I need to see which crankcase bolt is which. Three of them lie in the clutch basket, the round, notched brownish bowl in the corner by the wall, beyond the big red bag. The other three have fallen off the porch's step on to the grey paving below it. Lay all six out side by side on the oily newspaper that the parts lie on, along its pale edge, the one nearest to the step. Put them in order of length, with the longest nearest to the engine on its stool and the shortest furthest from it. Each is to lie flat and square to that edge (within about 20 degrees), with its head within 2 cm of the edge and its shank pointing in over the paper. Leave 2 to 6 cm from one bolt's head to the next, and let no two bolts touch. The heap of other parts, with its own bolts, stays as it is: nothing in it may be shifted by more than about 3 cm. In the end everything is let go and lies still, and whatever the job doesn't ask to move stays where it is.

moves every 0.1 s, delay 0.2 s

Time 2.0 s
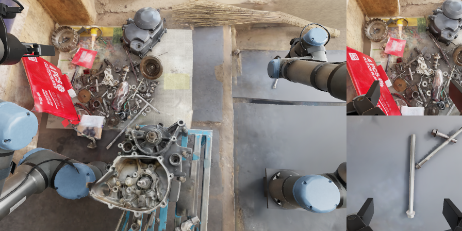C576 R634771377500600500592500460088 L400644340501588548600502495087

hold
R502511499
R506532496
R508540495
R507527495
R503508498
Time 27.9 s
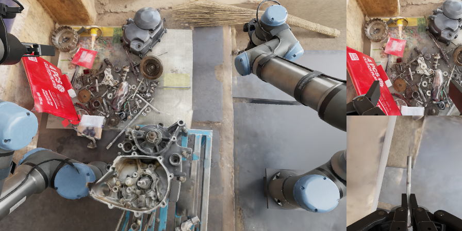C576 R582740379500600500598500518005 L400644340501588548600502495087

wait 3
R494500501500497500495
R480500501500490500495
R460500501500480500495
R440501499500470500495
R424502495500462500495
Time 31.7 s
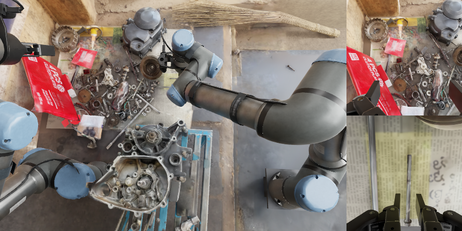C576 R505745361500600500504500600022 L400644340501588548600502495087

R499494500
R500497500
R500498500
hold
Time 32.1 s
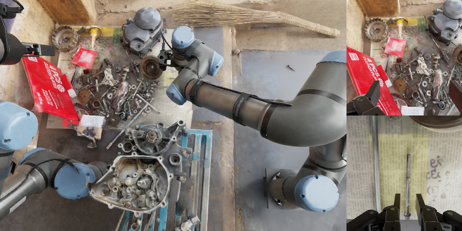C576 R505741361500600500504500600022 L400644340501588548600502495087

hold
hold
R516499508500502500500
R559499526500507500500
R616498544500514500500
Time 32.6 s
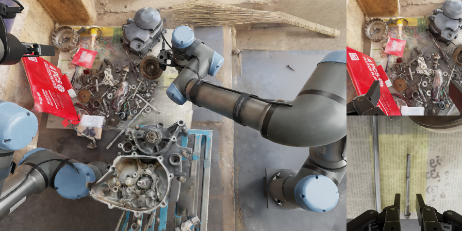C576 R505741361500600500504500600022 L400644340501588548600502495087

R594499534500512500500
R612498528500514500500
R624499519500515500500
R613499516500513500500
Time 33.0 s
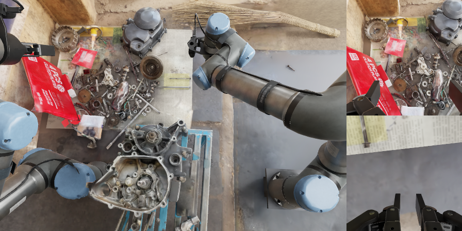C576 R536740373500600500518500598022 L400644340501588548600502495087

R589499504500511500500
R559500499500507500500
R551500499500507500500
R513500500
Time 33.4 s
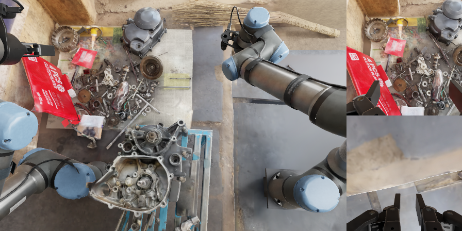C576 R573740377500600500532500595022 L400644340501588548600502495087

hold
hold
hold
R509505505500501500500
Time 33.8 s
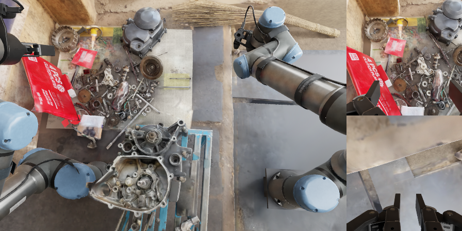C576 R580740377500600500536500593022 L400644340501588548600502495087

R533518518500505500500
R568536534500511500500
R603553542500516500500
R627565539500518500500
R588545522500512500500
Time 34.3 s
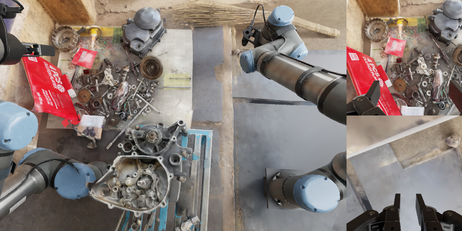C576 R596748384500600500544500590022 L400644340501588548600502495087

R590547513499512500500
R593548505500512500500
R614559502500515500500
R575540496500510500500
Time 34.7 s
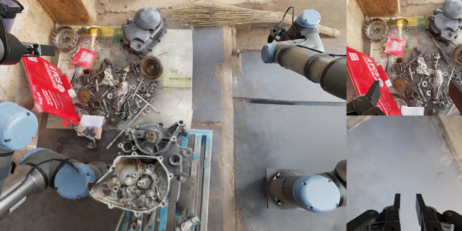C576 R631766393500600500558500581022 L400644340501588548600502495087

R534520497499505500500
R509506499
hold
hold
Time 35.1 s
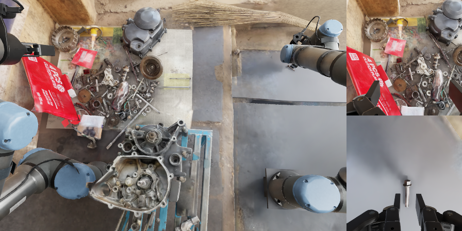C576 R656779392500600500568500574022 L400644340501588548600502495087

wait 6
R500505499
R501510499
R501513499
R501512498500499500500
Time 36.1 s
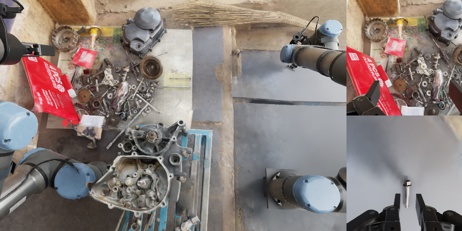C576 R656780392500600499568500574022 L400644340501588548600502495087

R500510499
R500509499
R500509499
R500506500
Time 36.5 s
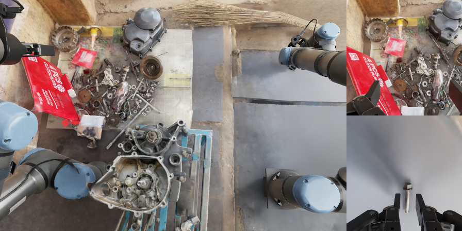C576 R657784392500600500567500574022 L400644340501588548600502495087

R500504500
hold
hold
hold
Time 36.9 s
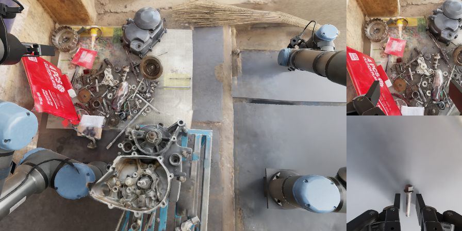C576 R657786391500600499567500574022 L400644340501588548600502495087

R500500500500500500478
R500500500500500500478
R500500500500500500479
R500500500500500500494
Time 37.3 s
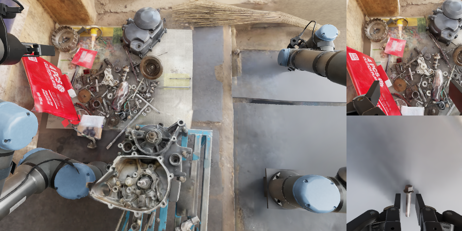C576 R657786392500600500567500574014 L400644340501588548600502495087

R500500500500500500494
R500500500500500500494
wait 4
R500494500
R500488500
R500483500
R500482500
R500488500
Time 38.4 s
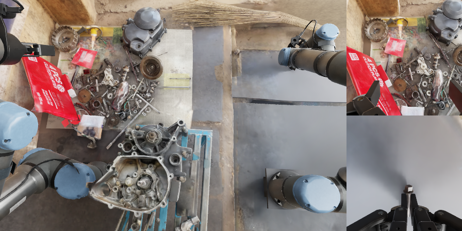C576 R657784391500600499567500574006 L400644340501588548600502495087

R500493500
R500498500
R500498500
hold
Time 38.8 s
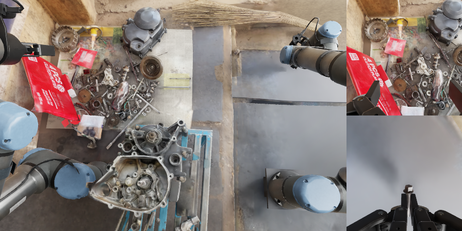C576 R657780391500600499567500574006 L400644340501588548600502495087

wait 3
R499499501500499500494
R495497502500496500494
R489494503500491500494
R481489506501485500494
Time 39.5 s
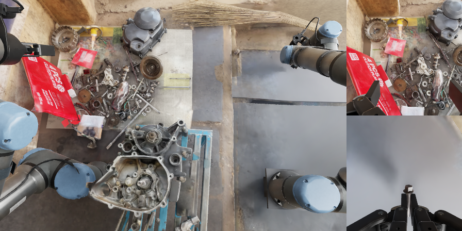C576 R656780391500600499566500575006 L400644340501588548600502495087

R475486506501480500494
R469483506500476500494
R464481506500472500494
R460479506500469500494
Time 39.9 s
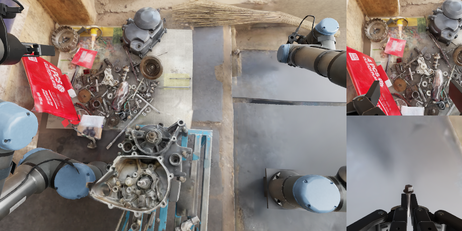C576 R650776393500600500551500586006 L400644340501588548600502495087

R457477506500466500494
R454476505500464500494
R452475503500462500494
R450474502500461500494
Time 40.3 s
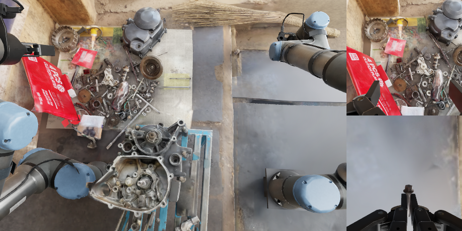C576 R636768395500600500514500599006 L400644340501588548600502495087

R449474499500460500494
R450473497500460500494
R451473495500460500494
R452474494500461500494
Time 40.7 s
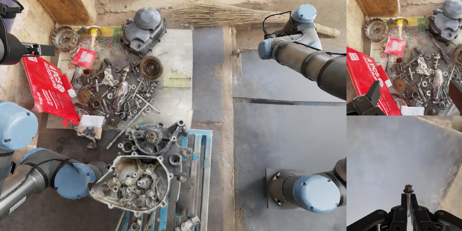C576 R619759396500600500466500594006 L400644340501588548600502495087

R453476492500462500494
R456478491500464500494
R459479490500467500494
R464481490500470500494
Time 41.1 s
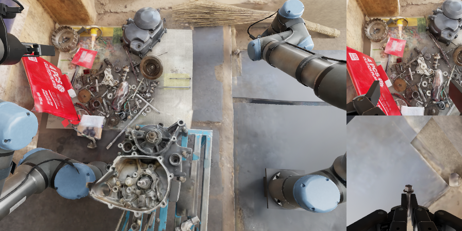C576 R602750393500600500426500567006 L400644340501588548600502495087

R468483490500473500494
R473486491500477500494
R477488493500481500494
R483491494500486500494
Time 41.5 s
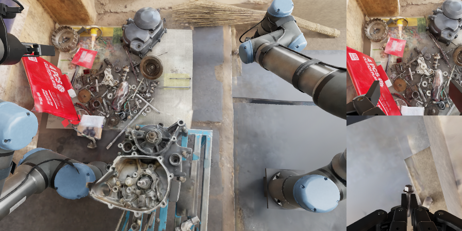C576 R589743390500600500407500536006 L400644340501588548600502495087

R489495496500491500494
R495498499500496500494
hold
hold
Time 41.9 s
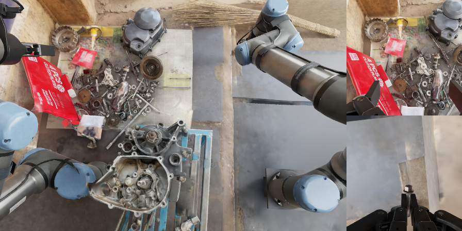C576 R584740388500600500402500520006 L400644340501588548600502495087

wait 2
R497500501500499500494
R492500501500495500494
R484500503500489500494
R476501504500483500494
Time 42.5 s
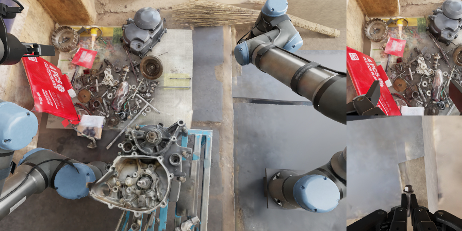C576 R583740388500600500402500519006 L400644340501588548600502495087

R469501505500478500494
R462501505500474500494
R456501505500470500494
R450501504500466500494
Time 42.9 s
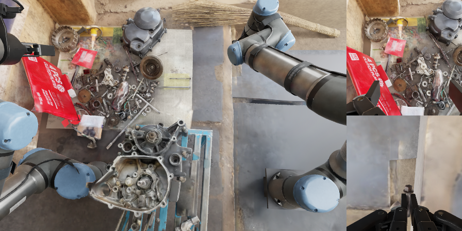C576 R574740390500600500400500497006 L400644340501588548600502495087

R447501502500464500494
R444501500500462500494
R443502498500462500494
R442502496500461500494
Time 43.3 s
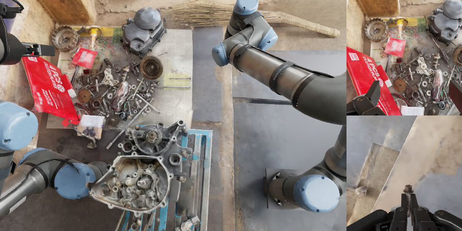C576 R557740391500600500410500456006 L400644340501588548600502495087

R442502494500462500494
R444502492500462500494
R447503491500464500494
R451503490500467499494
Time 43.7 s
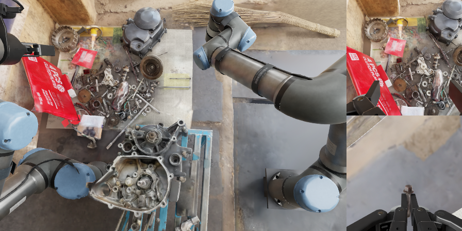C576 R536740390500600500441500419006 L400644340501588548600502495087

R455502490500471499494
R461502490500474499494
R469502492499479500494
R477502493499484500494
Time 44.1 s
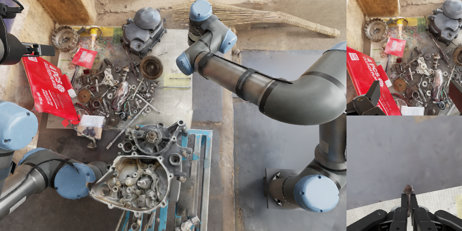C576 R518741386500600500477500403006 L400644340501588548600502495087

R486501496500491500494
R493501497500496500494
R498501500
hold
